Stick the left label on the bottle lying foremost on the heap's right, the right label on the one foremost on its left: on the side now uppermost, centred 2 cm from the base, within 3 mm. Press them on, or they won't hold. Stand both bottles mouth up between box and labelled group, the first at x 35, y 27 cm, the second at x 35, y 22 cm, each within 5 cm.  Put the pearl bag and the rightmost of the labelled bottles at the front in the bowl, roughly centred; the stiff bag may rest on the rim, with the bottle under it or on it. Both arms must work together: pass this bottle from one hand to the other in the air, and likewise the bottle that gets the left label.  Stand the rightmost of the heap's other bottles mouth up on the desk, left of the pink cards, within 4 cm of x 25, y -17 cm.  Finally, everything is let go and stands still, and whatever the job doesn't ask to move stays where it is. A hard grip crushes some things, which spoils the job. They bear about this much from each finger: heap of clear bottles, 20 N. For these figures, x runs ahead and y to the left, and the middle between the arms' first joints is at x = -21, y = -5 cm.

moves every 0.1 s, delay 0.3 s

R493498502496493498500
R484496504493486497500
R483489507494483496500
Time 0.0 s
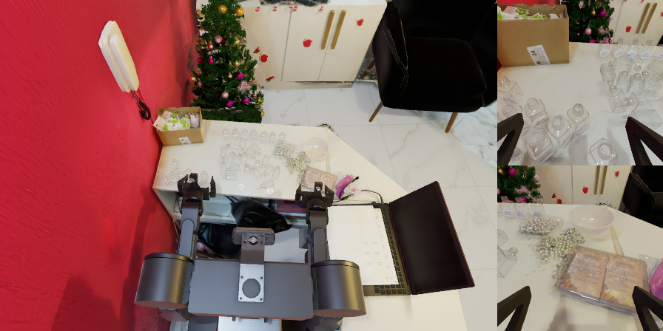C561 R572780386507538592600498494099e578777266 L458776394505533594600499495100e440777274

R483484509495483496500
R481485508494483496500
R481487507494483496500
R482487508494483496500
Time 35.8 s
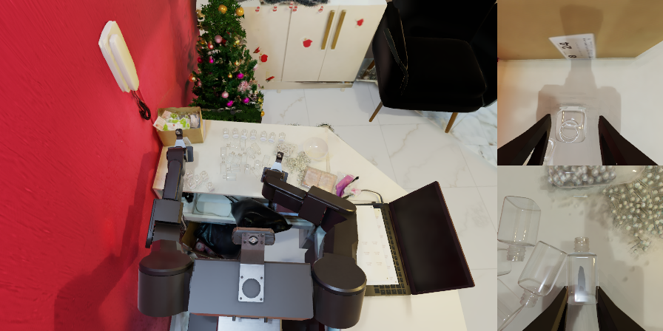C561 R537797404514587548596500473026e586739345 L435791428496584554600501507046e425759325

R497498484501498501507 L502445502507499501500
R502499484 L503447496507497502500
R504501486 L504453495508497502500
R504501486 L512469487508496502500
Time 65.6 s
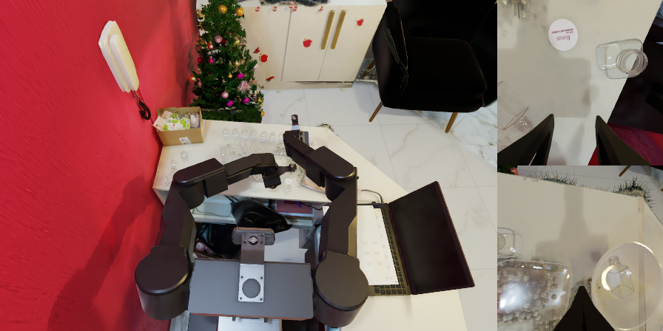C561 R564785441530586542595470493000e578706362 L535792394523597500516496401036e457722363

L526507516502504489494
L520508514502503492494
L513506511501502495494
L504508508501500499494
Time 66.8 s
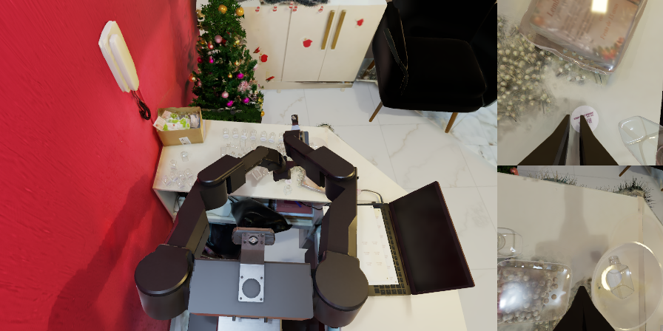C561 R564785441530586542595470493000e578706362 L552797403550587499502497400006e475720362

L503509495
L502509494
L501508494499501500507
L501508494
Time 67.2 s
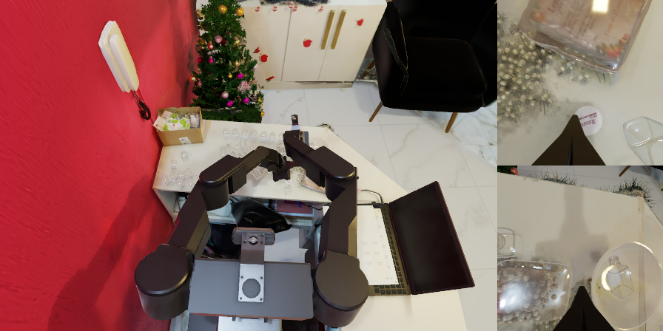C561 R564785441530586542595470493000e578706362 L551799403549587499502498400000e477720362

L501508494
L502506493
L502506493
L502506493
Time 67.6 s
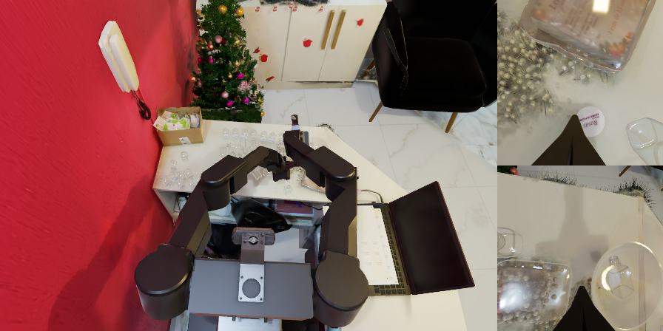C561 R564785441530586542595470493000e578706362 L551799404550587499502498400000e478720361

L502506493
L501506493
L500505494
L500505495
L499505496
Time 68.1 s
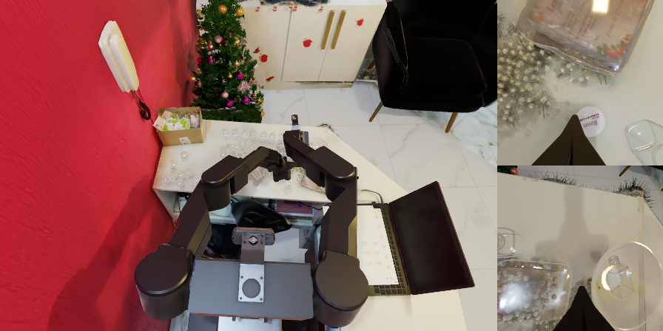C561 R564785441530586542595470493000e578706362 L552799403550587499502498400000e478720361

L499505495
L500505495
L499505495
L499505496
L499505495
L499505495
L500505495
L499505495
L500499497499500500500
L500492498500499498500
L502492491500499496500
L504492485499499494500
L503496490499500495500
L504499495499501496500
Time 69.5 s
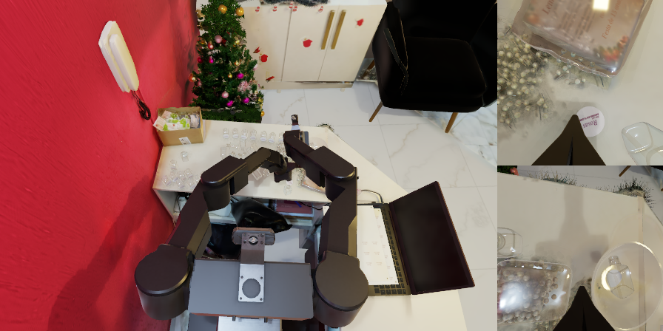C561 R564785441530586542595470493000e578706362 L553799401549587500502498400000e476721361

L501502501
L499504504
L498504504
L496504504
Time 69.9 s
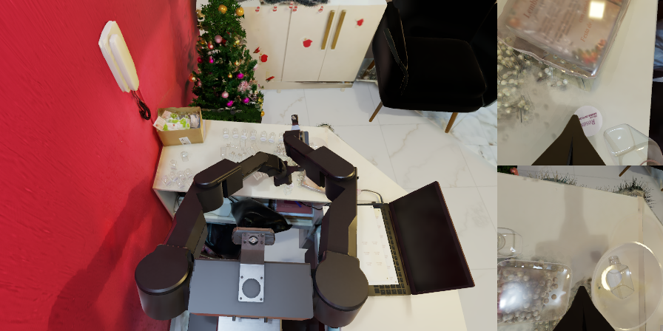C561 R564785441530586542595470493000e578706362 L553799398554584498502497400000e472723361

L490504502
L484504501
L482503497
L477504498
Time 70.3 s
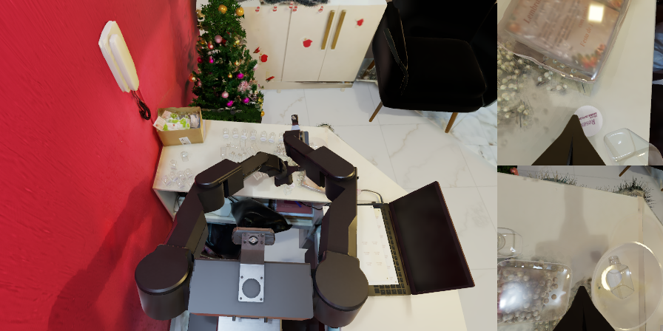C561 R564785441530586542595470493000e578706362 L554799398555584498501497400000e471724361

L477503498
L477503498
L477503497
L477503498
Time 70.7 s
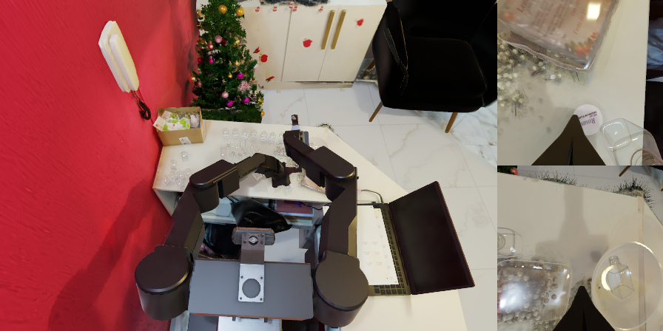C561 R564785441530586542595470493000e578706362 L550799396554584498500497400000e466725361

L477503496
L476503496
L476503495
L477503495
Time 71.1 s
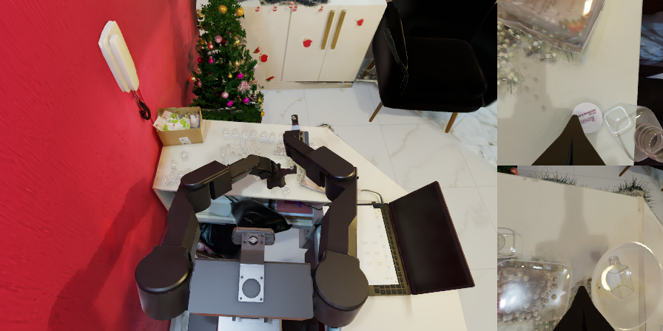C561 R564785441530586542595470493000e578706362 L545799394555584498500497400000e459726361

L477503494
L477503494
L477503494
L477503494
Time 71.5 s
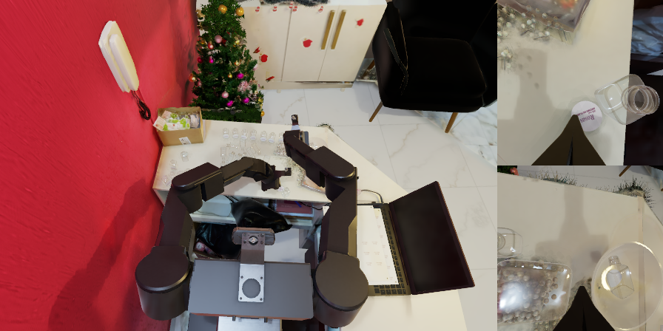C561 R564785441530586542595470493000e578706362 L539799392555584498501497400000e452727360

L478503493e477508491
L478501494e477507491
L484501497
L488501500
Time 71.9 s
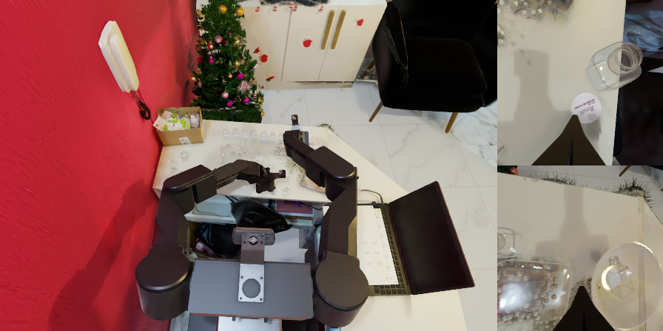C561 R564785441530586542595470493000e578706362 L534799390554584499501497400000e445729359

L492493502
L492484502
L491480505500496506514
L495476507500494509509
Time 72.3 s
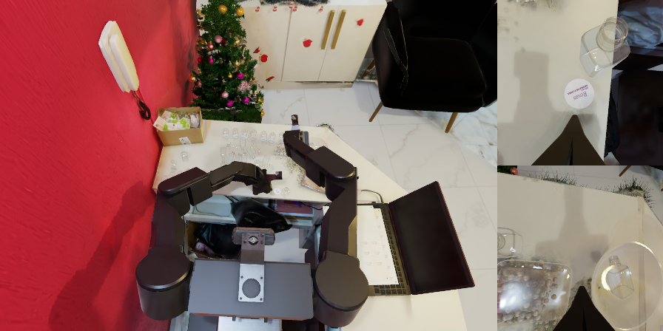C561 R564785441530586542595470493000e578706362 L531799388554584498501497400000e441730358

L502476508501494510513
L503477510501494512507
L506477511501494513515
L509477510502495512511
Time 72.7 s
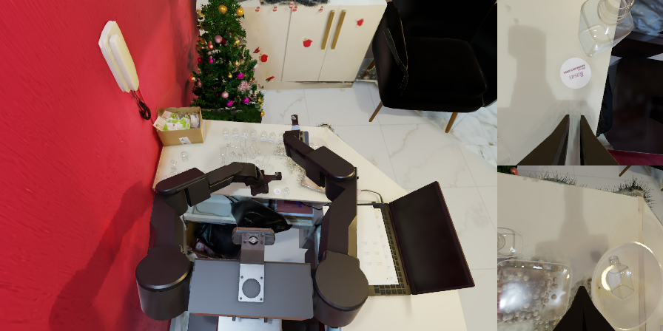C561 R564785441530586542595470493000e578706362 L525799387539592499511494401012e441729358

L507481508501495512516
L503483508500494514511
L503483511500493514516
L503483513501493514511
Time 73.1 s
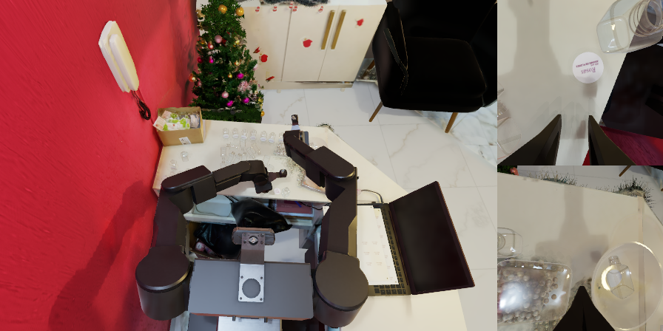C561 R564785441530586542595470493000e578706362 L525797388518598500522496402030e447728360

L500486514502495508506
L500487513502498502500
L498488513e499487506
L497489513503498499500
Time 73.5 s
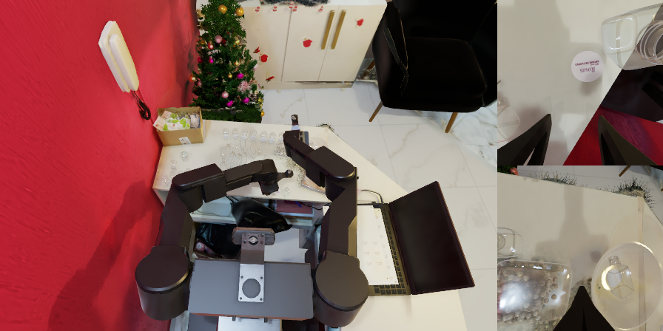C561 R564785441530586542595470493000e578706362 L527795387500600499529499404045e454726361

L497488515504499500500
L498487512
L500489509
L500495505
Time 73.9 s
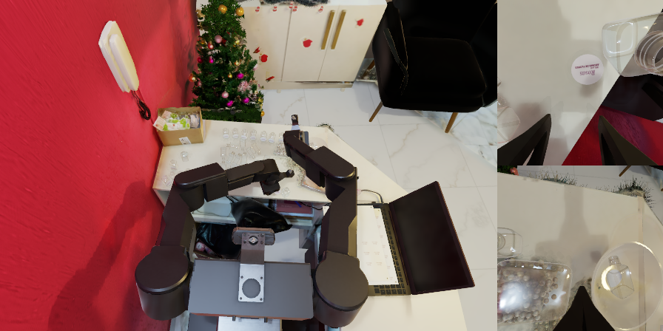C561 R564785441530586542595470493000e578706362 L527795387500600499530499404045e455724362

L501498501
L500498501
L500498501
hold
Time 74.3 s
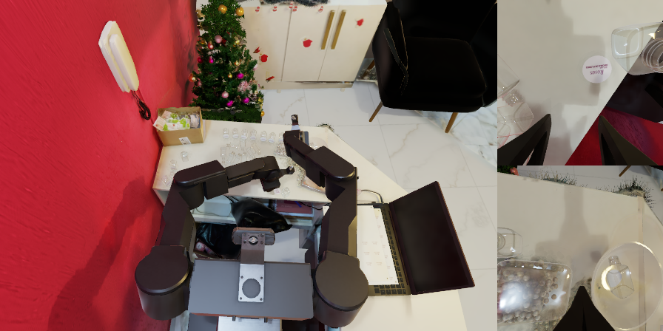C561 R564785441530586542595470493000e578706362 L527792390500600501530501404045e455723363

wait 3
L504500500501503494495
L508500499502506488495
L508500497502508486494
L511500494502508485494
L512501493502508486494
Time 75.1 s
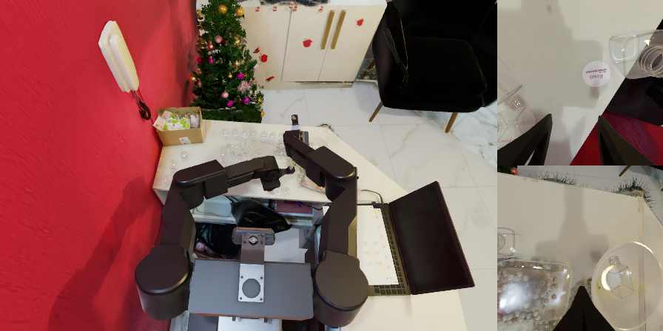C561 R564785441530586542595470493000e578706362 L528792390508600502526500403040e454723363

L512504490502509486494
L512507489501508486494
L512508489500508487494
L512512492500504492494
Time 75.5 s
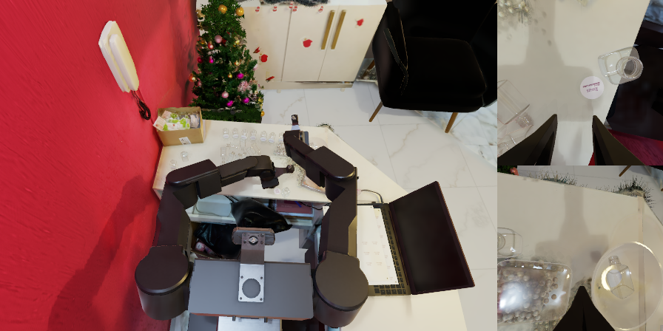C561 R564785441530586542595470493000e578706362 L533790391529596505513502401032e449723362

L511516494499500498494
L509518495498499500494
L509517493498500500494
L506516492498500500494
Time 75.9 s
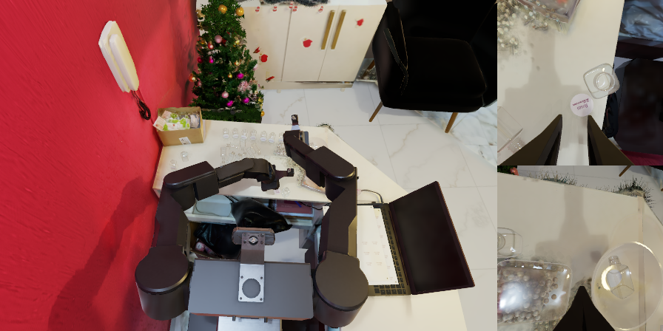C561 R564785441530586542595470493000e578706362 L536792390540591505506502400021e448725361

L502515493498500500494
L501516493498500501495
L502516492498500501495
L502517491498501501495
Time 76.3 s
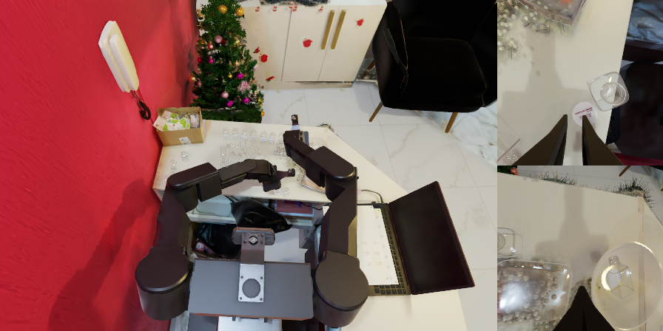C561 R564785441530586542595470493000e578706362 L538794390542591505507502400012e450726361

L502518490
L502516491
L502514491
L502512490
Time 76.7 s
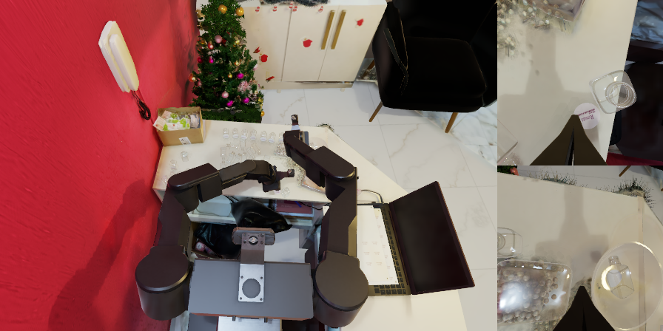C561 R564785441530586542595470493000e578706362 L538796391541591505507502400000e450726361

L502512490
L502511490
L502511490
L502508492
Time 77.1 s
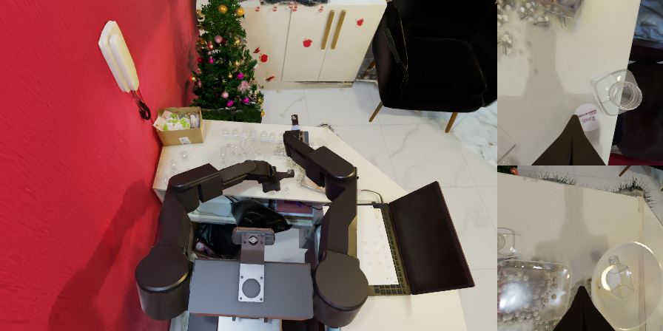C561 R564785441530586542595470493000e578706362 L538797391541591505507502400000e451727360

L501504497
hold
hold
hold
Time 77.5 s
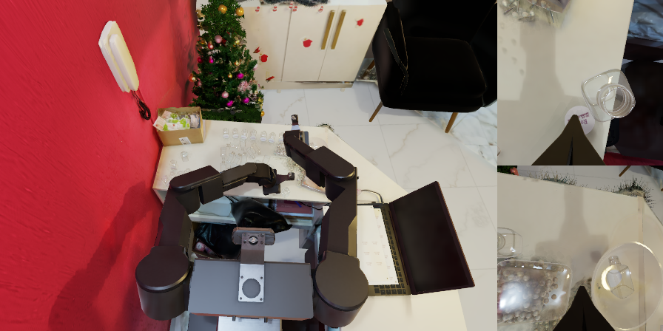C561 R564785441530586542595470493000e578706362 L539799389541591503506501400000e451728360

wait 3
L498502499
L497503499
L491503501
L486503502
L484502503
L479502505
L476502506
L474502508
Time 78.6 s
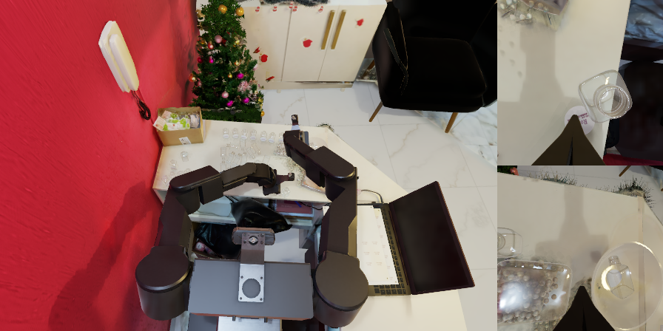C561 R564785441530586542595470493000e578706362 L538799388542591503505501400000e451728360

L473502509
L472502510500497502500
L476502510500497502500
L481502509500498503500
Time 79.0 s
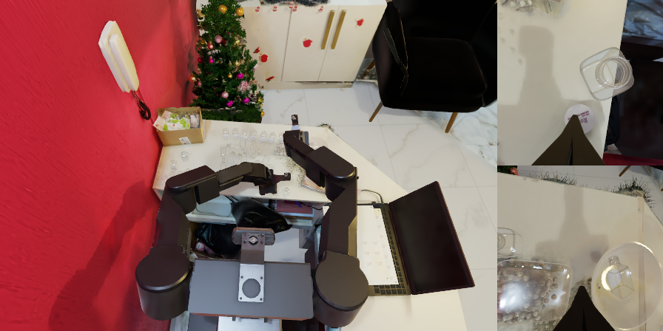C561 R564785441530586542595470493000e578706362 L534799389543590502504500400000e448728360

L484491508501498503505
L485481508501498503505
L488478507500496509515
L497477507499495515515
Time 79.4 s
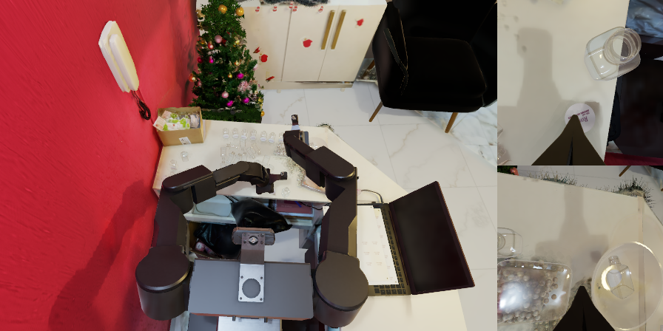C561 R564785441530586542595470493000e578706362 L531799389542591502504500400000e445727360

L508478505500496515525
L515479503500498515517e528490509
L513483501499498516525e530489508
L509484505499495516517
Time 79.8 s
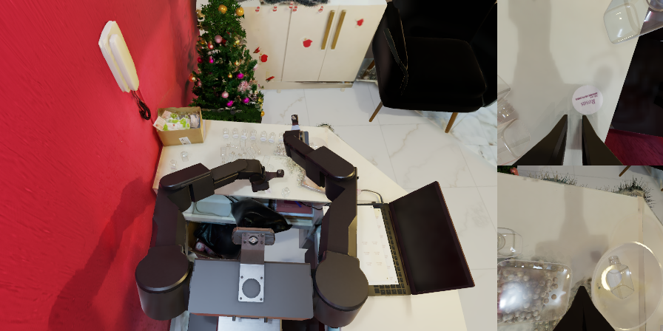C561 R564785441530586542595470493000e578706362 L524797391521598502514499401021e447725361

L503486510501496509510
L503488510
L500490508
L498490509
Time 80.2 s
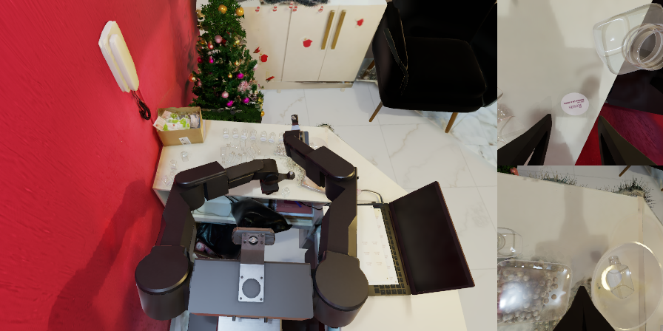C561 R564785441530586542595470493000e578706362 L528795388500600499517499402046e456724362

L498490509
L498490508
L498492508
L499494505
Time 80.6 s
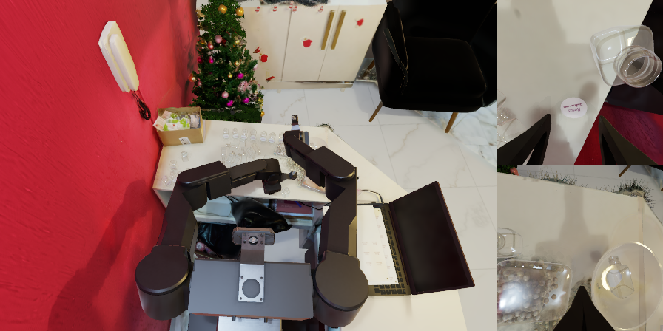C561 R564785441530586542595470493000e578706362 L529795388500600499517499402046e458723362

L501497501
L501498501
L501498500
hold
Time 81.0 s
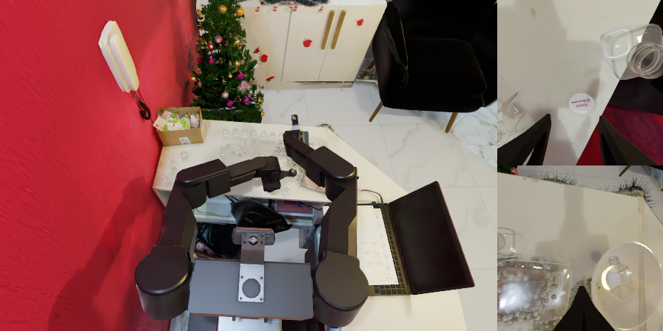C561 R564785441530586542595470493000e578706362 L528793390500600501518501402046e458722363

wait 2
L500505497500493500500
L501510493500487500500
L502509489499492500500
L504512485e503501500
L504513490e505497502
L499513494500503502500
L501508499
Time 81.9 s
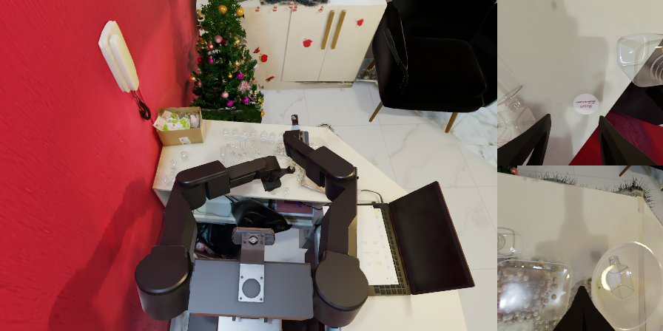C561 R564785441530586542595470493000e578706362 L529795390502600500532500405046e457723362

L500506500
L499508500
L499510499e506495502
L499511498e507494503
